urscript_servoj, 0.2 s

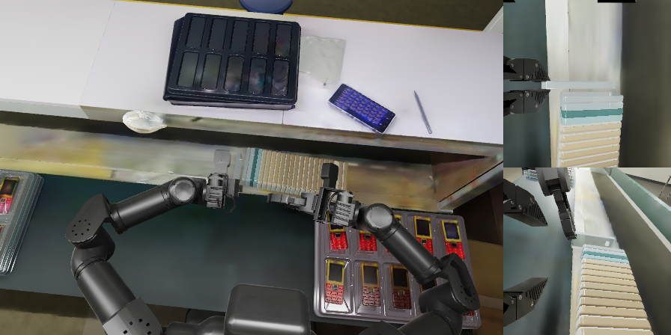R joints -48 -56 53 -112 -143 34 -38, 442 -32 140, 23 71 -67, 10 -70 -71, 84. L joints -74 50 -81 -107 139 28 69, 495 117 75, 34 -10 -93, -3 -100 9, 11. Camera 59 33 1245, 41 2 -91, 10 -99 2
servoj([-0.8413, -0.9701, 0.9226, -1.9464, -2.4906, 0.5870, -0.6673]) # right
rq_move(55) # right
servoj([-1.2862, 0.8714, -1.4142, -1.8757, 2.4189, 0.4935, 1.1961]) # left
rq_move(228) # left

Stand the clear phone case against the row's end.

rq_move(53) # right
servoj([-1.3258, 0.7790, -1.4493, -1.7830, 2.4136, 0.5400, 1.2587]) # left
rq_move(255) # left
